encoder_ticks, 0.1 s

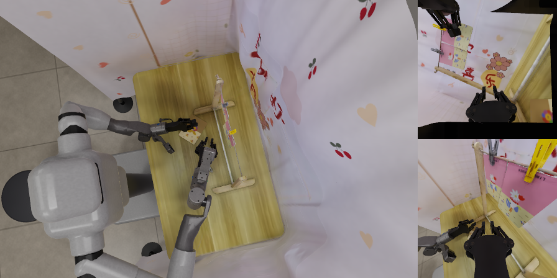R joints 70 37 -83 -105 77 26 -2, 447 112 325, 36 83 -44, 91 -42 -6, 16. L joints 25 25 22 -94 49 3 45, 401 224 167, 98 -6 20, 17 -39 -90, 22. Camera 419 -20 1446, 3 12 -99, 98 -19 0
2840,2464,1109,858,2925,2341,2020,16,2332,2335,2298,980,2605,2083,2560,22

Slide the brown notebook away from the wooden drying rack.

2831,2448,1093,877,2907,2333,2026,12,2344,2323,2293,971,2577,2082,2552,18
